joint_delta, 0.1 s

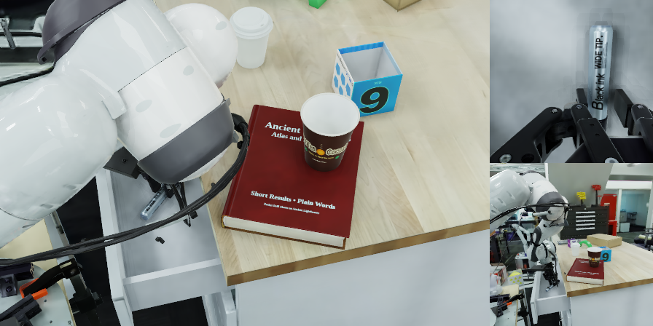R joints -12 55 49 -128 -88 128 70, 361 297 -143, 14 -20 -97, -54 80 -25, 34. Camera 200 -456 871, 26 57 -78, 91 -41 0

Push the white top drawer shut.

R494486513490516497495499
